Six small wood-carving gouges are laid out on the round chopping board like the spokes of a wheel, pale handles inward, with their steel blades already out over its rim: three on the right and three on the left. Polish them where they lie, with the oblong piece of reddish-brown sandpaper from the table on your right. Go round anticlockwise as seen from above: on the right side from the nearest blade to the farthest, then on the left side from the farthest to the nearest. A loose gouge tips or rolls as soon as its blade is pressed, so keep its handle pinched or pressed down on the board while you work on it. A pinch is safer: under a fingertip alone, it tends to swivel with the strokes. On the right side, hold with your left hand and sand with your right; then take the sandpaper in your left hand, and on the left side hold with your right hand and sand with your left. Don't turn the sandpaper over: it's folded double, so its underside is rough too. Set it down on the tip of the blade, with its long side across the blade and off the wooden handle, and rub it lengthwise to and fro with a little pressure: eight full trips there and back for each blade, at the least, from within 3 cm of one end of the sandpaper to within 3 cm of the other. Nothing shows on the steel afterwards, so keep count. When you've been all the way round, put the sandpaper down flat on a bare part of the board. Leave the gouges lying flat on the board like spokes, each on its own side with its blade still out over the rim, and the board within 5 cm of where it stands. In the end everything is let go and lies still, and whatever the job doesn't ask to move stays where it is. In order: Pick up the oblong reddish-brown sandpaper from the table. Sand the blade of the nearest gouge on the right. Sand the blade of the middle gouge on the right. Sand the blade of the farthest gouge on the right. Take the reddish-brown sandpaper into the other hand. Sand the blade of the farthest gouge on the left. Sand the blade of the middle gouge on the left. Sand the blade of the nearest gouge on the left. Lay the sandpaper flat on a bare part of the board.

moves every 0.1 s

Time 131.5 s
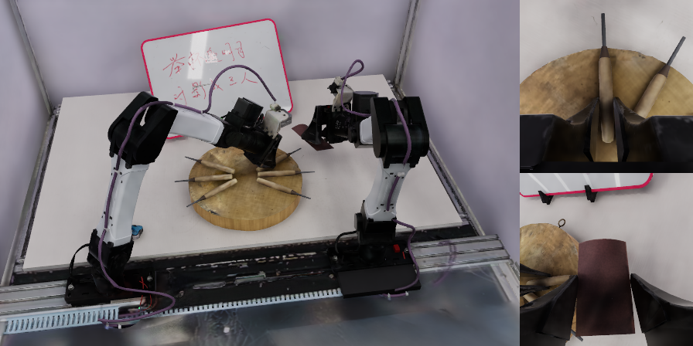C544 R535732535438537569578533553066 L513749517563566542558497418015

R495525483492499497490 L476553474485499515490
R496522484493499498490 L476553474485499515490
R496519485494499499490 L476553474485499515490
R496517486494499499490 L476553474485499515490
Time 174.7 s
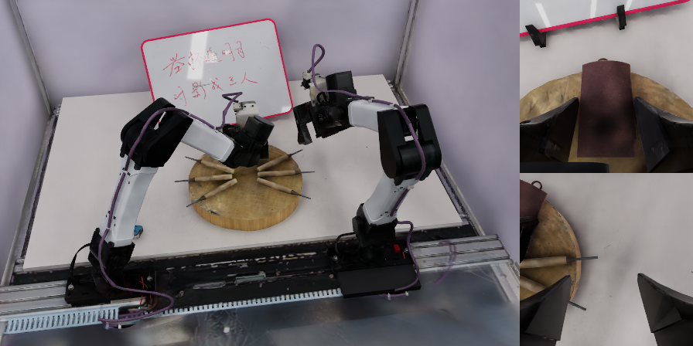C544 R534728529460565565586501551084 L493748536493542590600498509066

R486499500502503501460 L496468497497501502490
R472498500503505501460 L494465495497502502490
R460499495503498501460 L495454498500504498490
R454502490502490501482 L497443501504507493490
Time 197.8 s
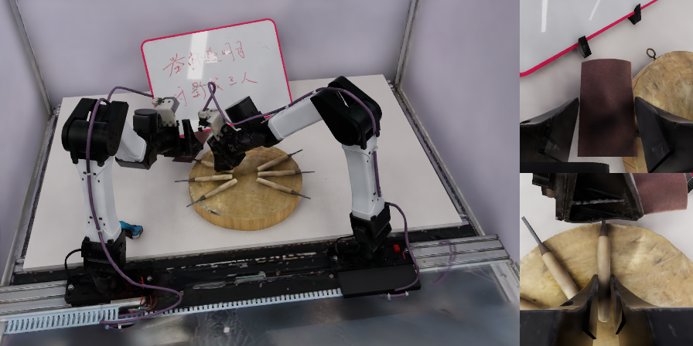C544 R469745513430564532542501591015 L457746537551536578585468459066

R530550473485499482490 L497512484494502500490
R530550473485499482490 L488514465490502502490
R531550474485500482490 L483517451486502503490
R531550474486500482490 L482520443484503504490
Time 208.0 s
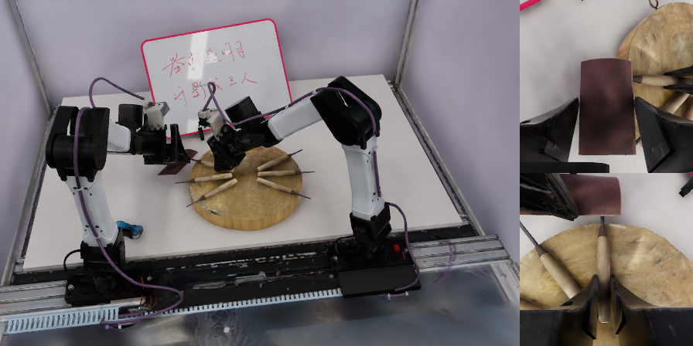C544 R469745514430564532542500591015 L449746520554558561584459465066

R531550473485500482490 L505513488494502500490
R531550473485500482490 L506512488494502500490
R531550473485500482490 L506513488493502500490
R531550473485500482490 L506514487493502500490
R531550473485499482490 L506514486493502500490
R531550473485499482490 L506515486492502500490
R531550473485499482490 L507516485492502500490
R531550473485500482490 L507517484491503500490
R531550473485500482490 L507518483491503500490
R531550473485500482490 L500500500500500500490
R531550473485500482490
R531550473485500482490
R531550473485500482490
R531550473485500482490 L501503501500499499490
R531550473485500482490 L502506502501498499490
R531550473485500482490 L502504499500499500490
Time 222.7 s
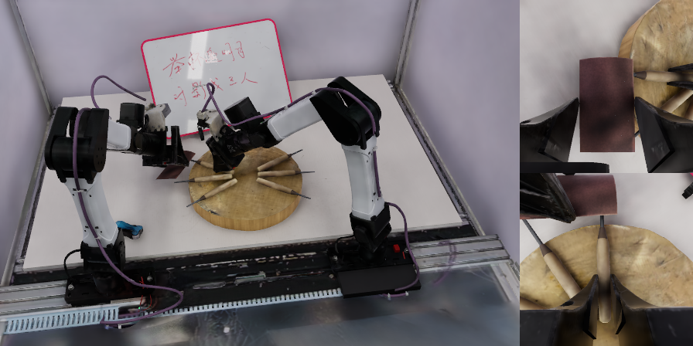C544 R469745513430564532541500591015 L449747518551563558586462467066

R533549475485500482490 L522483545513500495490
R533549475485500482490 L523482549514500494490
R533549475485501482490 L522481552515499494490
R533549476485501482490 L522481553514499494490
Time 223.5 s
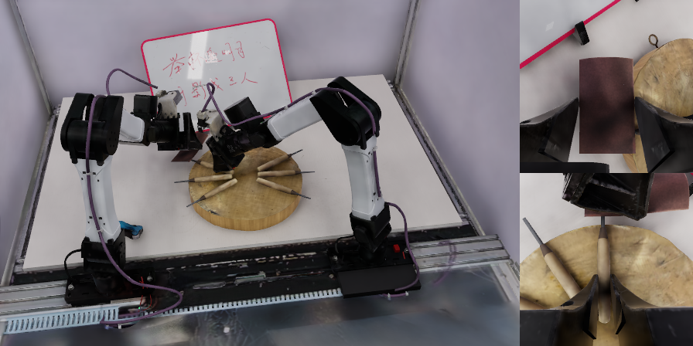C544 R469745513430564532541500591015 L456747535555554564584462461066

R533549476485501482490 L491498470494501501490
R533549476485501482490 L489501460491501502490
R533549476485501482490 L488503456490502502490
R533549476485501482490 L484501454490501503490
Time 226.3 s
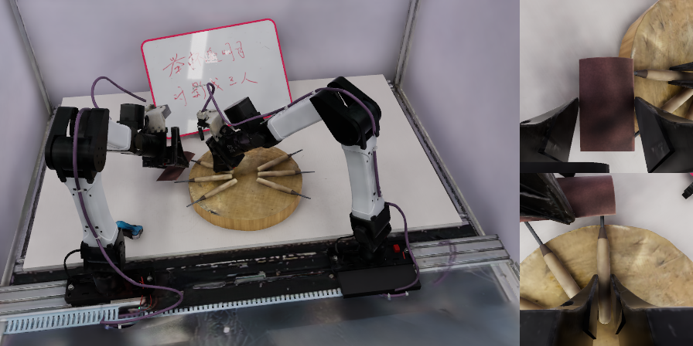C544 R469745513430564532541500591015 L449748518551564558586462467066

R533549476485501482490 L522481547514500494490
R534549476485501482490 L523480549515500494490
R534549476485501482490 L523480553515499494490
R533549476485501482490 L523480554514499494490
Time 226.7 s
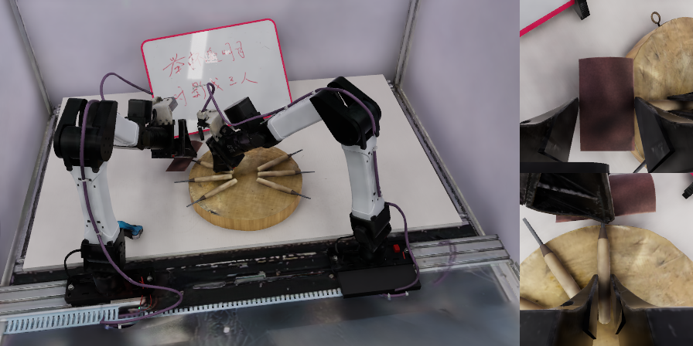C544 R469745513430564532541500591015 L454747529554557562584462463066

R533549476485501482490 L520481548512499495490
R533549476485500482490 L510488520506500497490
R533549476485500482490 L499494492499501499490
R533549476485500482490 L496496483497501500490
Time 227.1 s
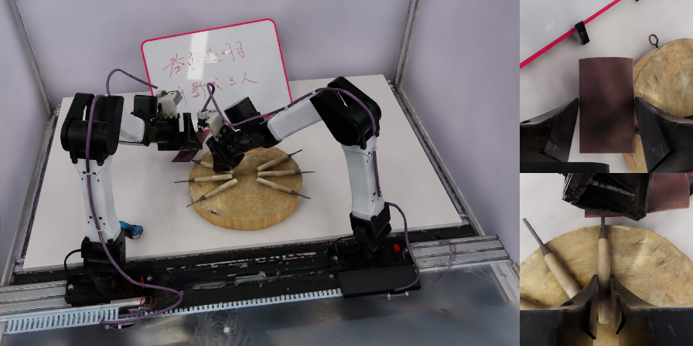C544 R469745513430564532541500591015 L456747535555554564584462461066

R534549476485501482490 L491498470494501501490
R534549476485501482490 L489501460491502502490
R534549476485501482490 L487504457490502502490
R534549476485501482490 L484501455490501503490
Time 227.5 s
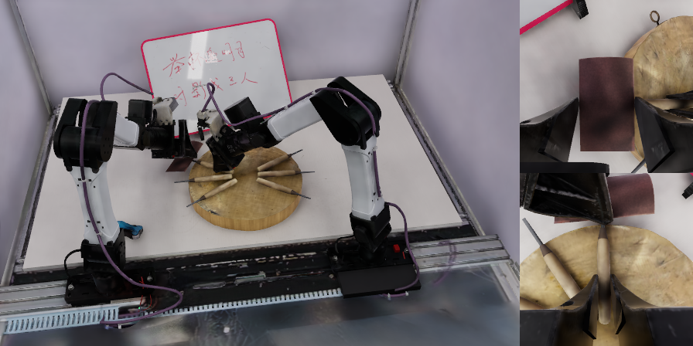C544 R469745513430564532541500591015 L453748526553559561585462463066

R534549476485501482490 L482497456491500503490
R534549476485501482490 L484495461492500502490
R533549475485501482490 L490482477498499495490
R533549475485500482490 L497470493503498488490
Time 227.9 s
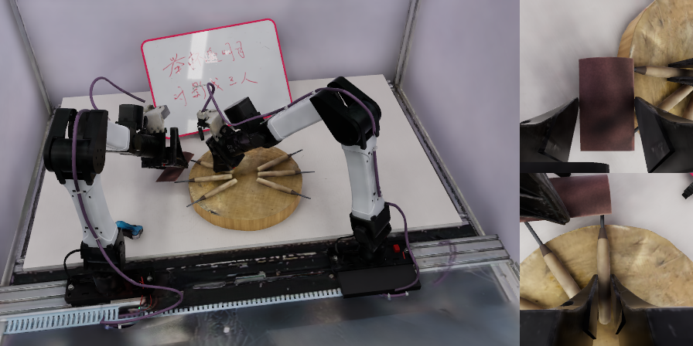C544 R469745513430564532541500591015 L448747516551564558586461467066

R534549476485501482490 L502472505506499491490
R534549476485501482490 L506477511506501495490
R534549476485501482490 L508482515506502499490
R534549476485501482490 L507483517506502501490
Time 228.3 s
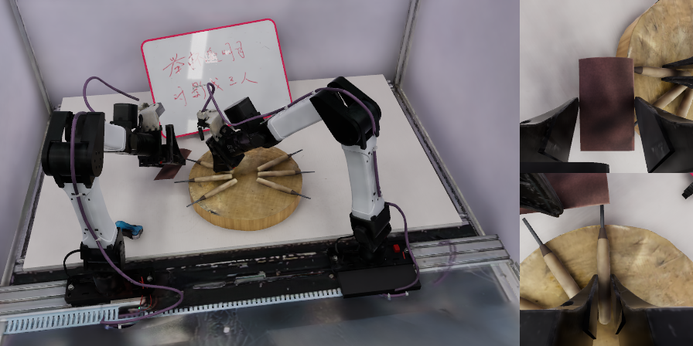C544 R469745513430564532541500591015 L447744516552561559585458468066

R534549476485501482490 L507486517505502502490
R534549476485501482490 L507492513503502504490
R534549476485501482490 L504497509502502504490
R533549476485500482490 L502500506501501505490
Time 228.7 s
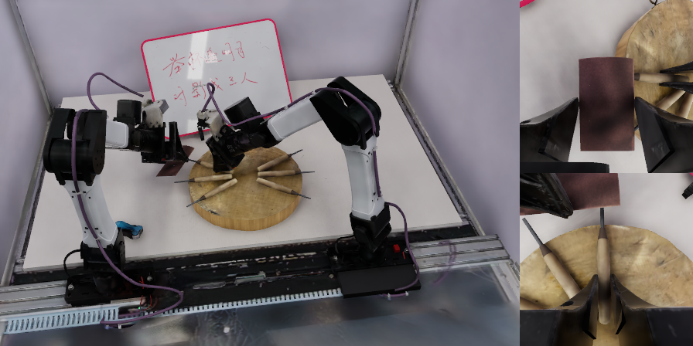C544 R469745513430564532541500591015 L448744518553562559585460466066

R533549476485500482490 L501498506501501503490
R533549476485501482490 L502495507502500502490
R534549476485501482490 L502492508
R534549476485501482490 L502491508503500501490
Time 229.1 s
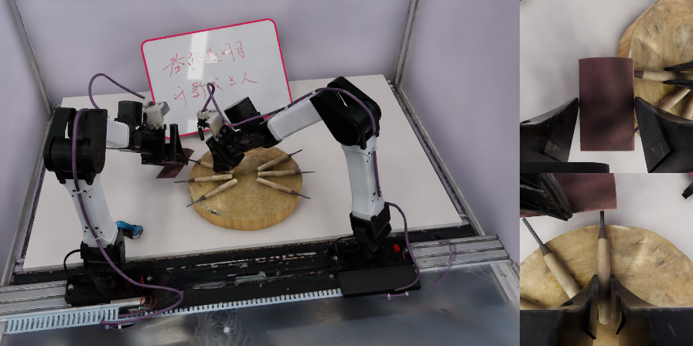C544 R469745513430564532541500591015 L448745518552563558586461466066

R534549476485501482490 L502491508503500501490
R533549475485501482490 L502491508503500501490
R533549475485500482490 L502491508503500501490
R533549476485500482490 L501494505
R534549476485500482490 L500497502
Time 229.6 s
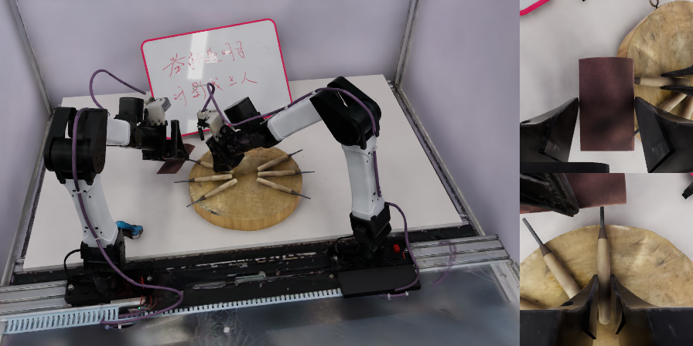C544 R469745513430564532541500591015 L449743520551562559586463465066

R534549476485501482490
R533549476485501482490
R533549475485501482490
R534548476485501482514
R534548476485501482506
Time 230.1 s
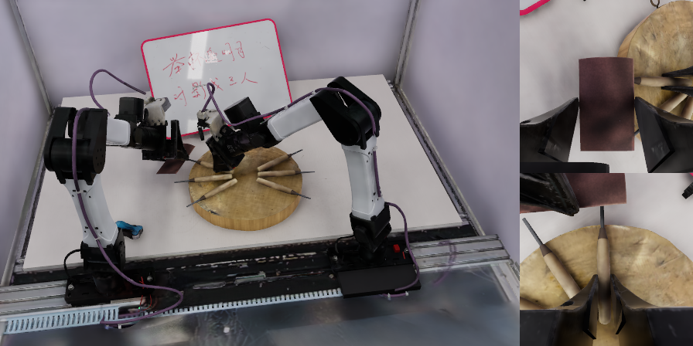C544 R468745512430564531541501591019 L449743520551562559586463465066

R534547476485501482508
R534546478486501482500
R523533484490501487506
R514519492494501493506
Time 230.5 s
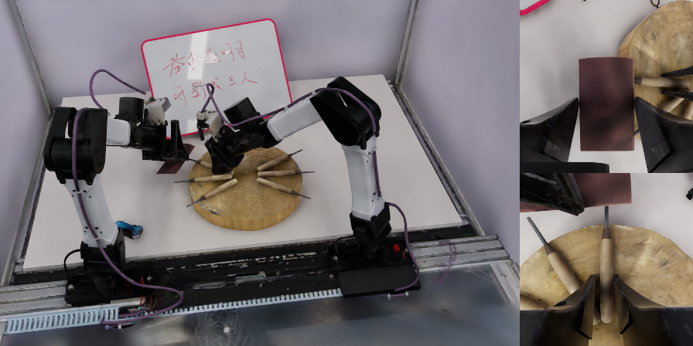C544 R468745512429564530540501592025 L449743520551562559586463465066

R504505500498501498500
R496491508502501503500
R495481508504501504500
R495470508505501506500
R495462509506501508500
R495455510508502509500
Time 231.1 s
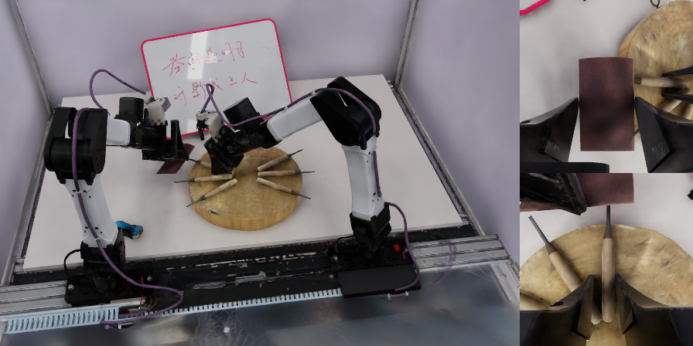C544 R468744511429564530540501592028 L449743520551562559586463465066

R494455509508501509500
R493458509507501509500
R494465510506501508500
R495470509505501507500
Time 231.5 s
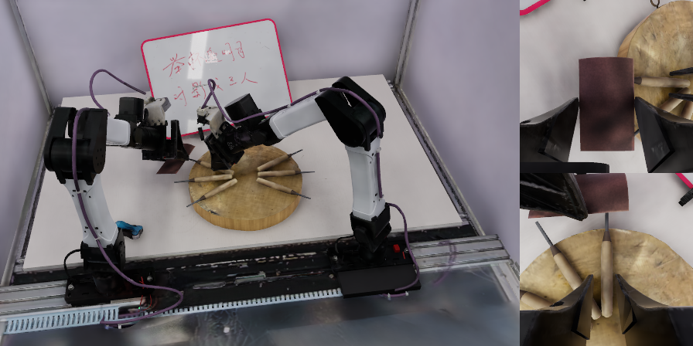C544 R468741512428562531540500592028 L449743520551562559586463465066

R495470509505501507500
R494470509505501507500
R494472508505501507500
R494476507505501506500
R495484507503501504500
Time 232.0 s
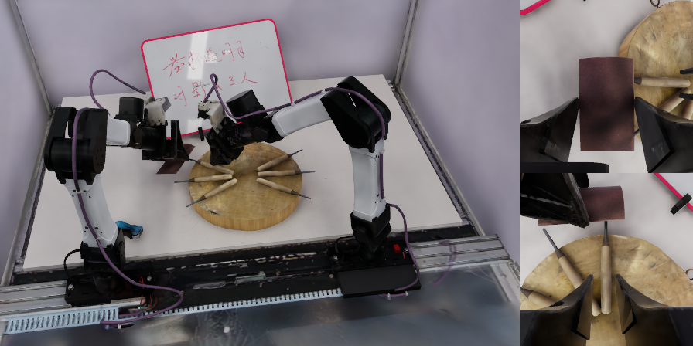C544 R468735512426558533540499592028 L449743520551562559586463465066

R495490506502501503500
R496495505
R498499503
R499501502
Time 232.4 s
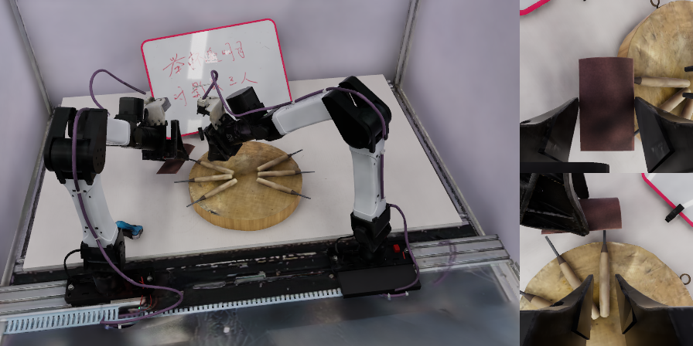C544 R466733513425556534540498592028 L449743520551562559586463465066

R500502501
R501503501
R501503501
R501503501
R500503500
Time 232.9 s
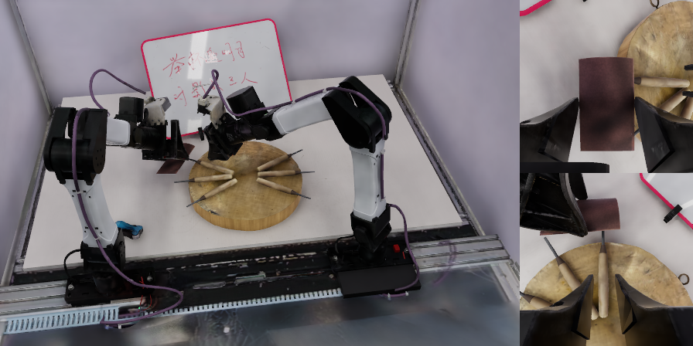C544 R467733514425556535541498591028 L449743520551562560586463465066

R500503499
R500503499
R500503499
R500503499
R500503499
R500503499
R500503499
R502504489498492496500 L499494498
R504506478496484493500 L497488495499501499490
R505510472494477491500 L487483492499499502490
R506514467493471491500 L478479491499497504490
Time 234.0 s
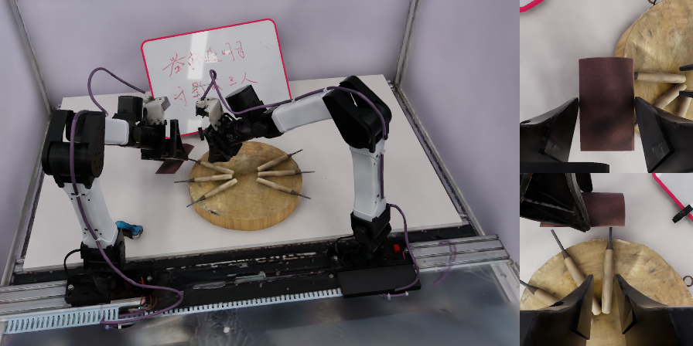C544 R467733510424559526532498595028 L448741517551563559586463465066

R506513467493470492500 L467483490500494508490
R506514466493469492500 L458488491502491511490
R505512467494470493500 L453494493504489514490
R504510469495471495500 L452500492504489515490
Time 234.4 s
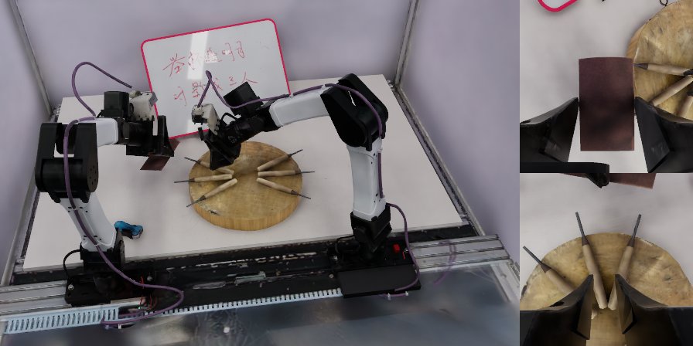C544 R467735504423564506508500600028 L438735515541564565591472469066

R502507478497477498500 L451507492504488516490
R500506486499483500500 L450510495505487516490
R500505490499488501500 L455517497505487516490
R501503491498491500500 L460522501506487515490
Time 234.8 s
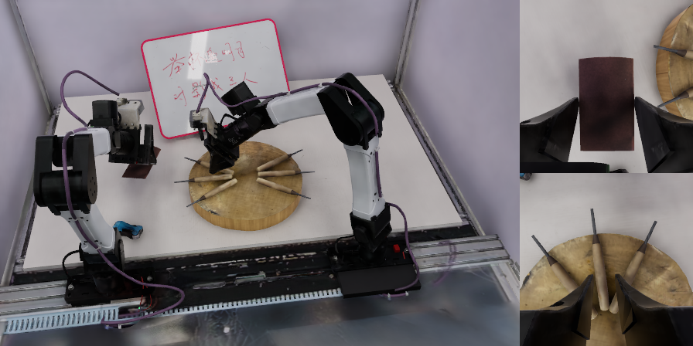C544 R467736502424564497495499600028 L426740511526567570596486478066

R501501492498493500500 L469527505507487514490
R502501492497495500500 L475528508508487512490
R503502491497495500500 L482531509507491508490
R504503491496496499500 L487535509505495504490
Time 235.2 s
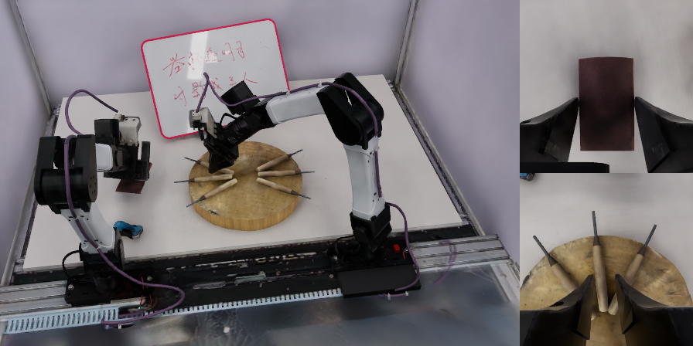C544 R466735502423564495493499600028 L420751509514568572599495486066

R504504492497496499500 L493530508503497501490
R503503494498497499500 L494523506502497501490
R502502496 L494511508503497501508
R501502498 L494508509504497501500
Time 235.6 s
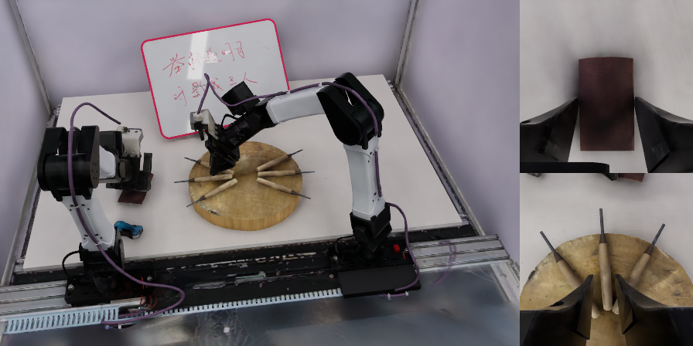C544 R467736500424564492490501599028 L420758508513568572599495486066

L494506508502498502514
L493505507500498503500
L493503507500498503509
L494501507500498502500
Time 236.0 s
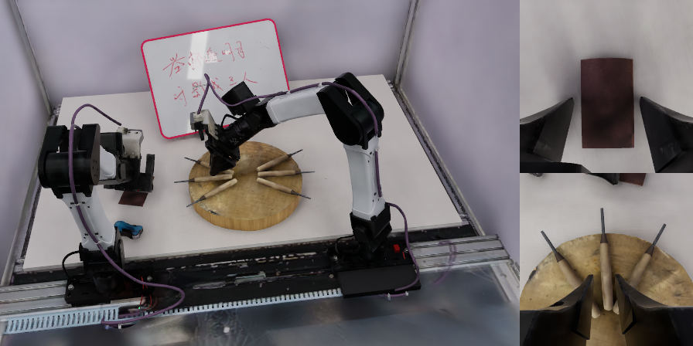C544 R467736500424564491490501599028 L420759509513568572599496486079

L494501507
L495501507
L495501507
L496491510509498499506
